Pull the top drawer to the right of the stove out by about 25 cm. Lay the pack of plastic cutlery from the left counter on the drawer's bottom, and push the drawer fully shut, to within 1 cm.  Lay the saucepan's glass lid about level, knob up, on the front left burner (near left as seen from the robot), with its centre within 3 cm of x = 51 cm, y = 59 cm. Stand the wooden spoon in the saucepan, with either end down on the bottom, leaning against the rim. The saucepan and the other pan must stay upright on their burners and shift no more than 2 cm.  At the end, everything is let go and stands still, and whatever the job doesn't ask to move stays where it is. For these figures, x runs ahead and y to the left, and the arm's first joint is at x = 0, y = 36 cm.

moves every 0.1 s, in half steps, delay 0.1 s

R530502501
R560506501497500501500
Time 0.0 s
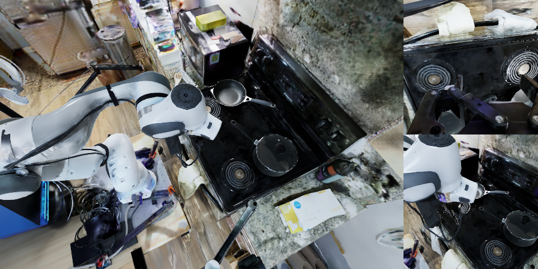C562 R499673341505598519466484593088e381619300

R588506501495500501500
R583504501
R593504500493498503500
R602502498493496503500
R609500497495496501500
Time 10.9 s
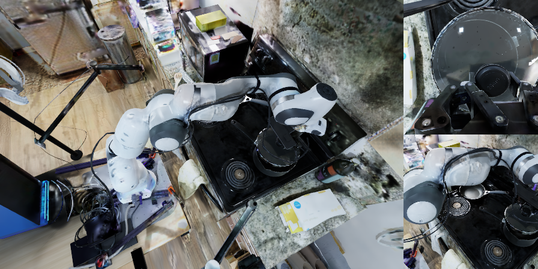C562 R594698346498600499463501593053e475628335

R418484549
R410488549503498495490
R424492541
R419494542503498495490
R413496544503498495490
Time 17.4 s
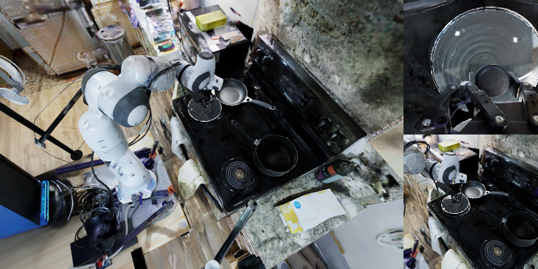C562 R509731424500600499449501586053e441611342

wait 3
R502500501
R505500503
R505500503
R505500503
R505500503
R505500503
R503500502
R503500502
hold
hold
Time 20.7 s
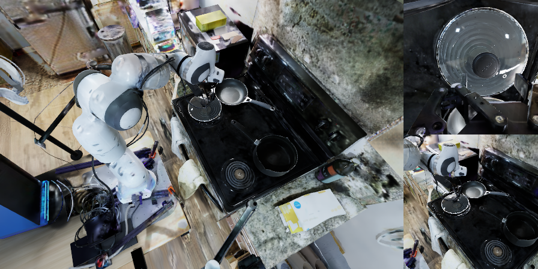C562 R510716425502600502449499586075e437609338

R496490491494502506500
R497496493494502506500
R497494493495502504500
R499494497
R502494501
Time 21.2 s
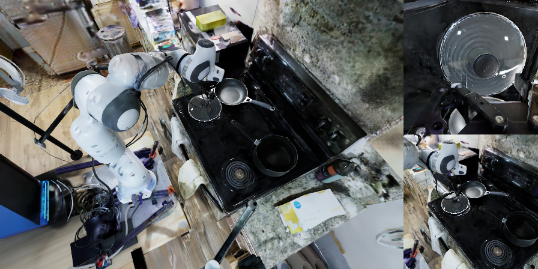C562 R509715424501600500449500586075e436609337

R503496502
hold
R502502504
R501504503
R499504502
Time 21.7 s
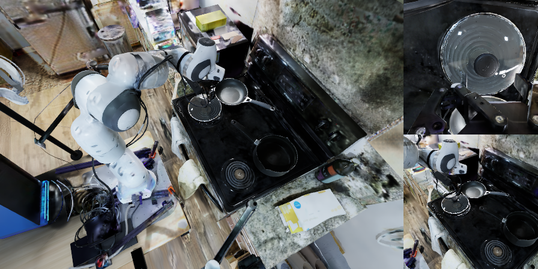C562 R509714424500600500449500586075e436609338

hold
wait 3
R479500523504488498500
R461500546506476494500
R449500558507470492500
R440500569510462492500
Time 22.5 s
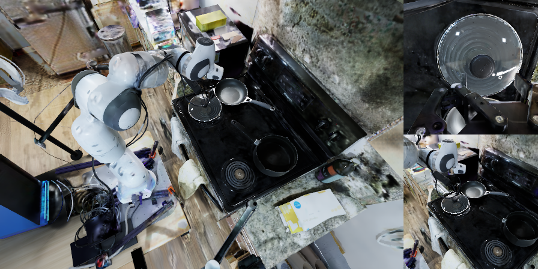C562 R507715427500600500446500584075e436609338

R439504571511458490500
R447506562511460490500
R444510560511458490500
R439514559511456490500
R444516555511458490500
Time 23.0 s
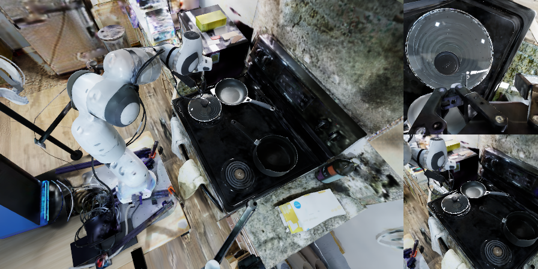C562 R495714440503600505429498571075e434609340

R439518555512458491500
R436518557512456491500
R440518550512460491500
R433520553512458491500
R429520553512458491500
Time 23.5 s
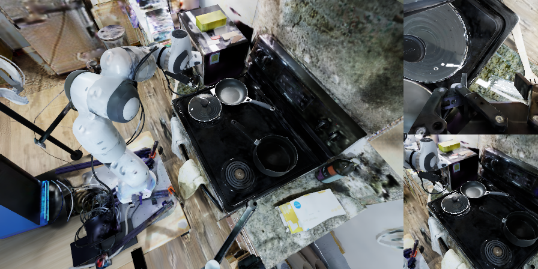C562 R484716451505599511415498553075e433609342

R433520551511458493500
R430522551513458494500
R431524550513458494500
R433524546513460494500
R450520533510470494500
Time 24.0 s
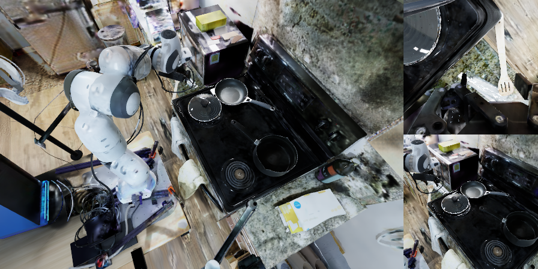C562 R471719461504598518405498532075e432610345

R456518527510474494495
R463514522510476494495
R464514521509476496500
R466514517509478496500
R470512515508480495500
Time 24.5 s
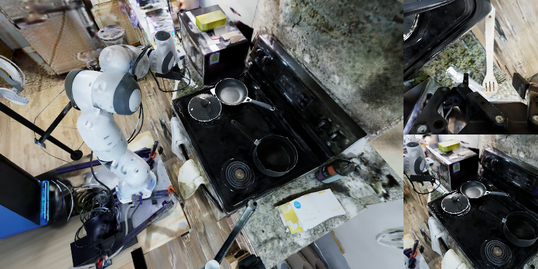C562 R463721466503598522402498519070e432611347

R474512512508484495500
R477510512507484497500
R478510510508484495500
R479510511508484495500
R480508509507486497500
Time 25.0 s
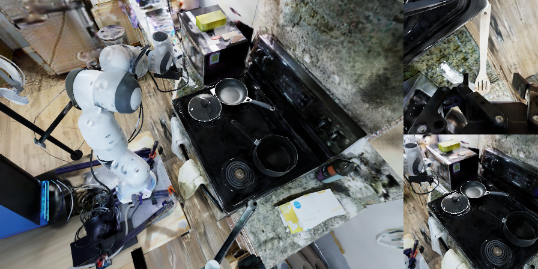C562 R459722468502597523401499513070e432611348

R485508505507488497500
R489506503507490497500
R493504503507492497500
R493504500507494497500
R493504500507494497500
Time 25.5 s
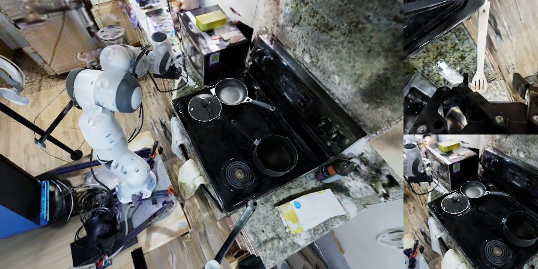C562 R458723469502597524401499511070e432611349

R493504500504494498500
R492504498504494498500
R495500497
R498498496
R500496496
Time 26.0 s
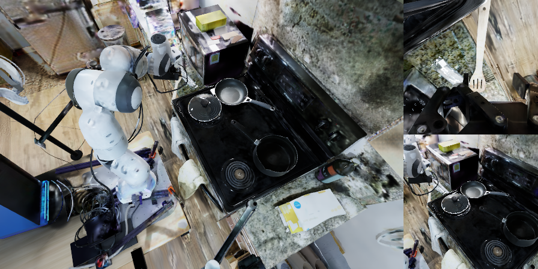C562 R457724470502597526400500508070e432611349

R500494496
R500494496
R500494496
R500496496
R502498497
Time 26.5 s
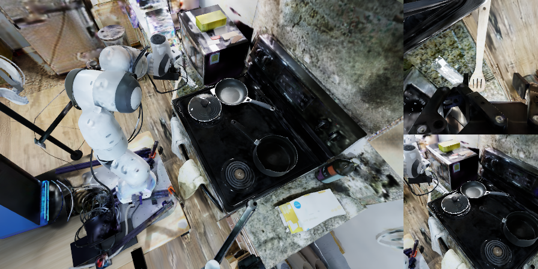C562 R457724470502596526400500508070e432611348

hold
hold
hold
hold
R501528510502502501488
R502556520504502500488
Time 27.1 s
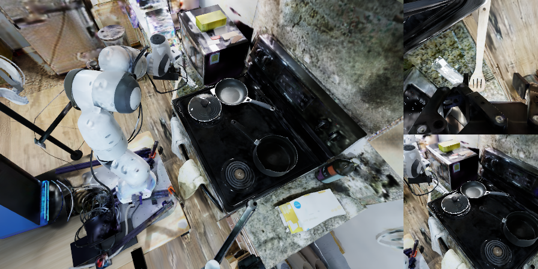C562 R457724469502596526400500508067e432612349

R503580530507504500491
R504600540507504500490
R506610545507504500490
R505606547505504499493
R506606548505504499500
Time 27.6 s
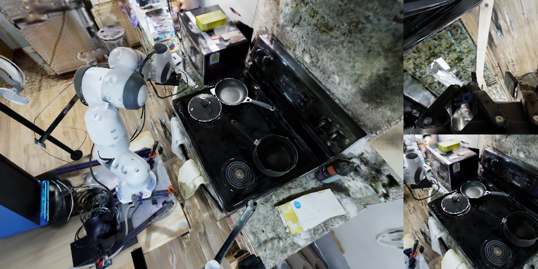C562 R457736472502595530400499508048e435615355

R505598550504504498500
R507586551504504498500
R507576551
R506566548
R507556544
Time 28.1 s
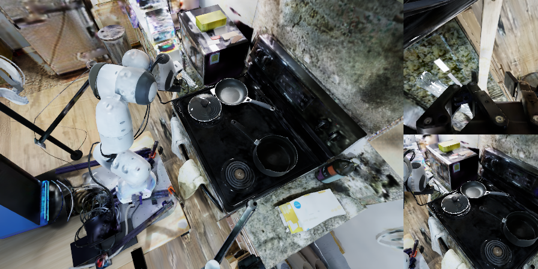C562 R457752476502595532400499509048e440622365

R507544539
R506538536
R506534534
R505534531
R504530528
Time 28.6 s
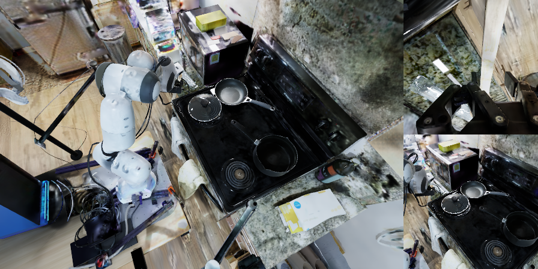C562 R458756478502595532400499509048e441625369

R505528526
R505528526
R505528526
R505530526
R504526525
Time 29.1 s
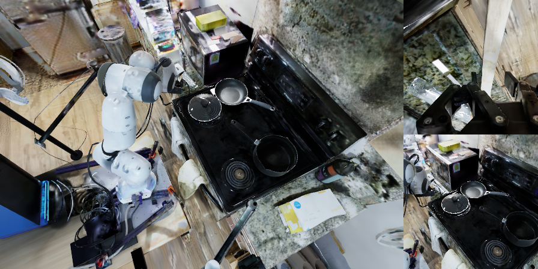C562 R458759479502595532400499509048e442627371

R503524523
R503520523
R504516521
R504516521
R504516521
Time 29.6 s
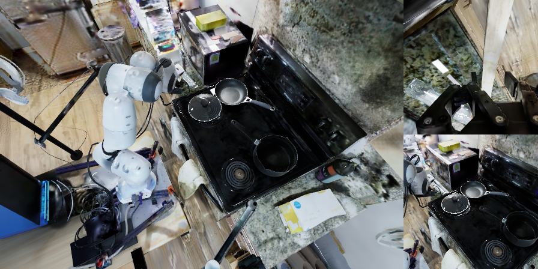C562 R458760480502595532400499509048e442628372

R503516518
R502512513
R500508507
hold
hold
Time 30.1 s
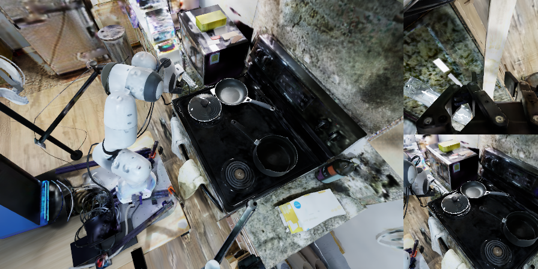C562 R458762483503595532401500510048e443630374

hold
R500498496
R500498496
R500498496
R500498496
R500498496
R500498496
R500498496
R500498496500500500460
R500498496500500500460
R499500495500500500460
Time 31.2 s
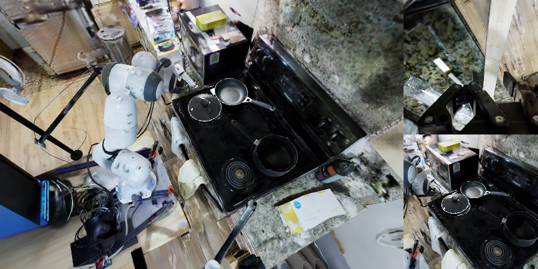C562 R459762483503594533401500511040e443630374

R496502495500500500465
R494502494497500501474
R494502494497500501474
R494502494497500501474
R494502494
R494502494
R494502494
R494502494
R495490509
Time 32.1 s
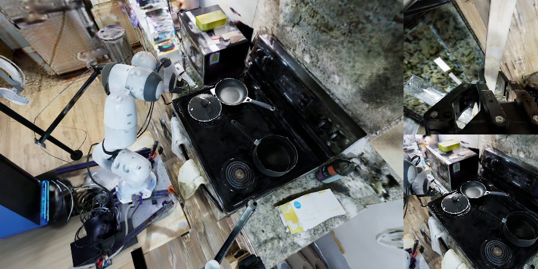C562 R459761483504594533401500511025e442630374

R497478521
R503450530
R514422539
R525390540
R531370537
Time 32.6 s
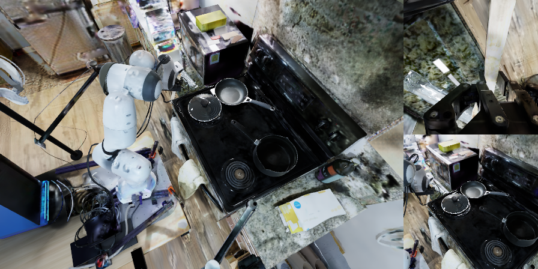C562 R458758484504595530400501510025e441629373

R525396529
R520428521506500501490
R511462516505498503490
R510482515505498503490
R508488514505498503490
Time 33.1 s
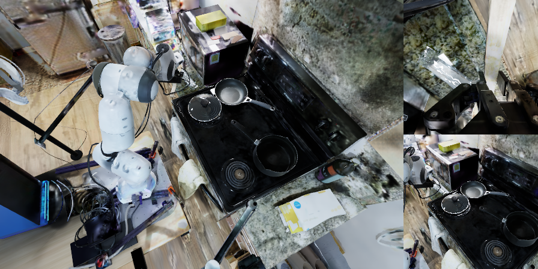C562 R460745486505595530401502511025e440624368

R510486515505498503490
R510488515
R508488514
R505490515
R501494510
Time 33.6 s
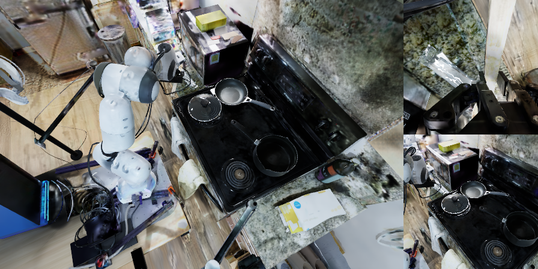C562 R461743487504595531401500511025e441624368

R498498508
R498502503
R499504502
R501504503
R501504503
R501504503
R501504503
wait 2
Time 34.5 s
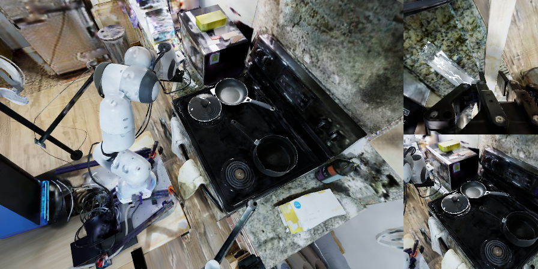C562 R461743488503595532401500510025e441624368

hold
hold
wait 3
R514458485
R526416469497502501490
R544382442497504501490
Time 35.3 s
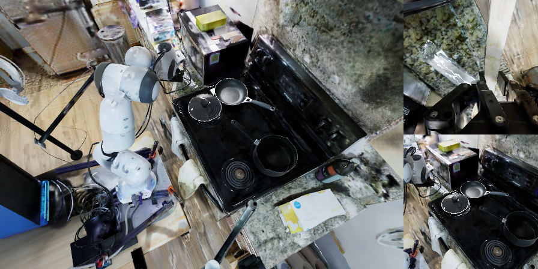C562 R462742489503594533401500511025e441624367

R553364415493506500490
R559368386490508501490
R534410397490504501490
R534426385487506502490
R528448386486506503490
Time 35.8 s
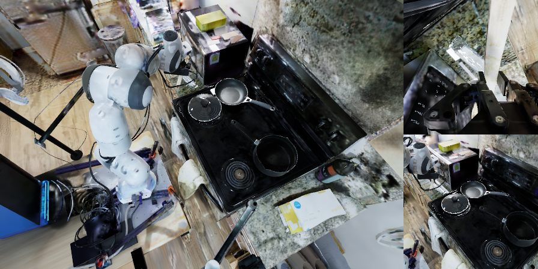C562 R474721481505594533401500516025e438616355

R534456385486508503490
R539456384489510503490
R527468404490508501490
R528470402489508503490
R530472399489510503490
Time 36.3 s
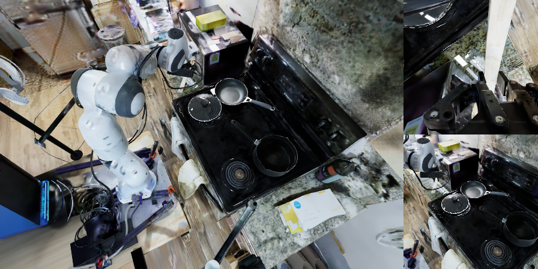C562 R482713468506596529402499521025e435611346

R537470391488510505490
R527474407491508504490
R530474404491510504490
R531476402491512504490
R536476393488512505490
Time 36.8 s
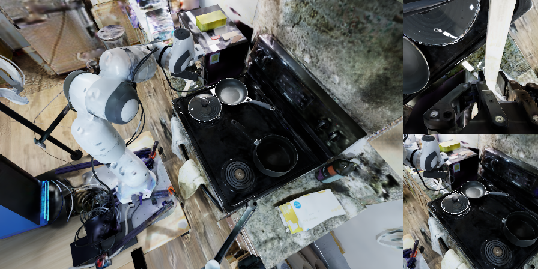C562 R490709456506597525404499528025e432609340

R526480409491510504490
R527478407491512504490
R528480405490512506490
R535478395490514506490
R525482410491512504490
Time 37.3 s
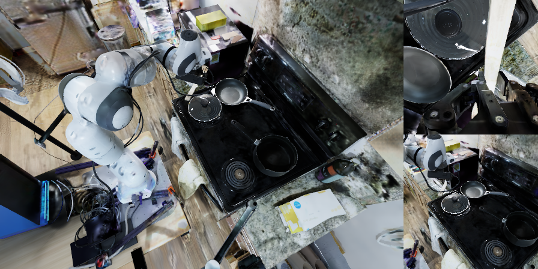C562 R499706444507597521406499535025e430607335

R528480410491514504490
R527480407490514506490
R535478398489518507490
R526482413490514506490
R532480412490516506490
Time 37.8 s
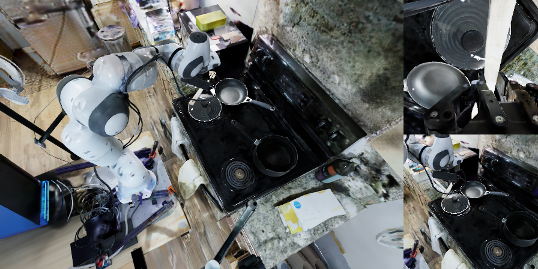C562 R507703432506598518410498544025e429607332

R532478412490516506490
R540474405488520505490
R532476419489516503490
R536474419488518505490
R538474416488520505490
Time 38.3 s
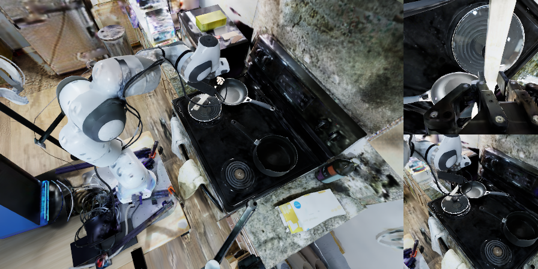C562 R515700420505599515415496552025e429606329

R548472408485522505490
R538476420486520503490
R539476419486522503490
R542476418485524505490
R549476410485526505490
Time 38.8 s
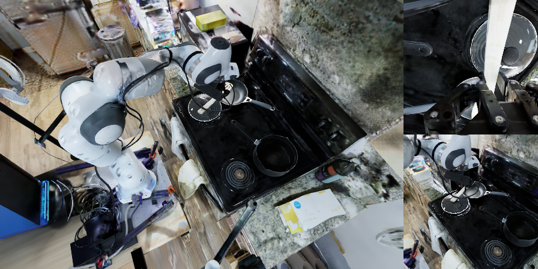C562 R524697409504599512420496560025e430606328

R540480426487522506490
R545482424487524506490
R548484424486526508490
R556482417484528507490
R546486430487522506490
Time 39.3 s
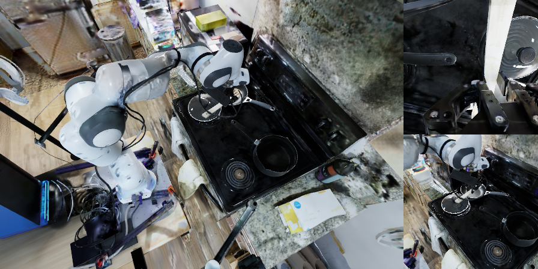C562 R533693398502600509429496570025e432606327

R547486428486524508490
R549486425486526508490
R556484417485528510490
R546486430486522508490
R549488429486524508490
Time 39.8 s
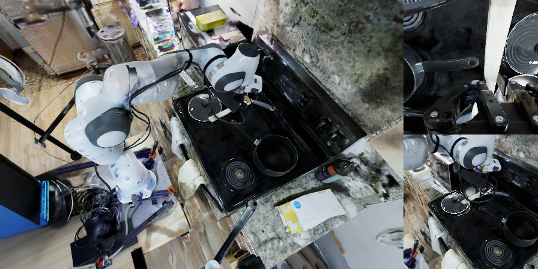C562 R542691386500600506438495578025e437607328

R551488426486526508490
R558486418486528508490
R546488430486522508490
R548490426488524509490
R551492426488524509490
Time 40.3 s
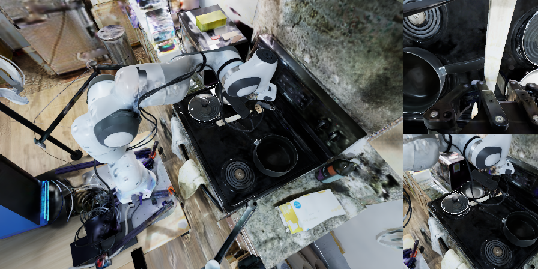C562 R552689376498600503448496585025e443609329

R558492418488528509490
R545492432488522509490
R548496431489524510490
R548498431489524510490
R557498424489528510490
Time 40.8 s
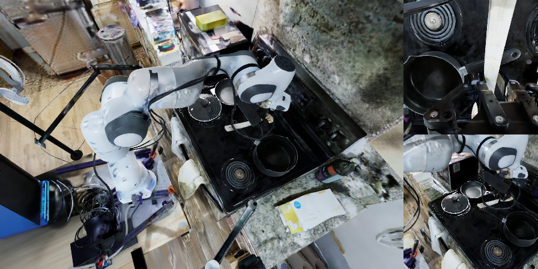C562 R562688365495600501458497591025e450612331

R544498438492522509490
R547506437492522509490
R550512436494524510490
R554518432496526511490
R542514446497522510490
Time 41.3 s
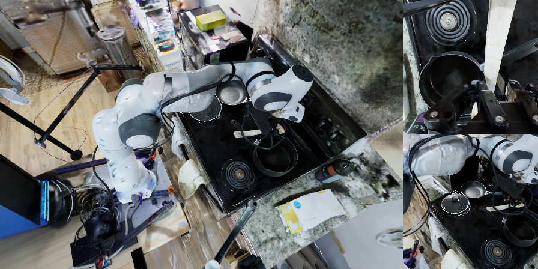C562 R572690353493600498468499595025e459616332

R542528448497522510490
R539540454497520510490
R541552450497522510490
R531542460497518510490
R525554470498516508490
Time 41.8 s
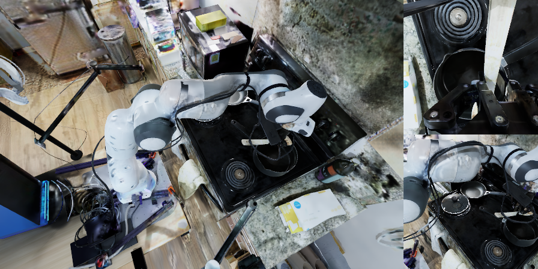C562 R581697344490600498477500597025e468621332

R519564479499512506490
R516576484500512504490
R517586487499510502490
R513594489499510502490
R506588490499510502490
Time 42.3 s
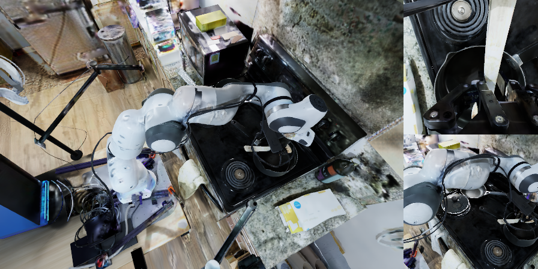C562 R585710342488599497480500598025e475627333

R502576492499508502490
R500564493500508500490
R499554495500508500490
R498550496502508501490
R495534497502506501490
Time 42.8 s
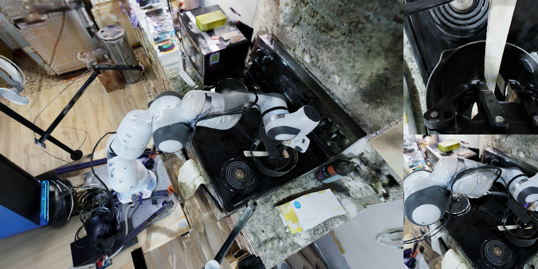C562 R587724341487599497481501598025e478631334

R493520496502506501490
R491508495502506501490
R491500495502506501490
R491500495502506501523
R491500495502506501523
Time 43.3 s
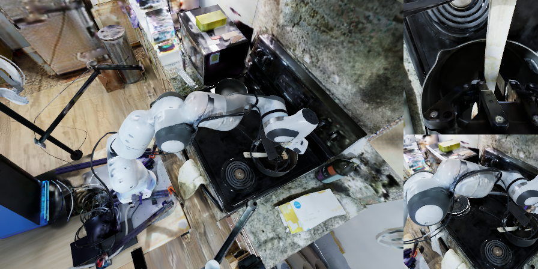C562 R587728341487599497481501598025e480632334

R490498497502504501523
R491498499500504500515
R492496502500502500506
R493496503
R495496501
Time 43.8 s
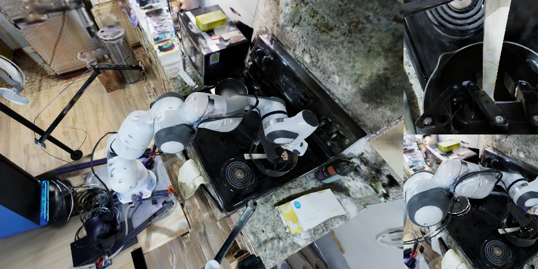C562 R587728341487599498484500599048e479631334

hold
hold
hold
hold
hold
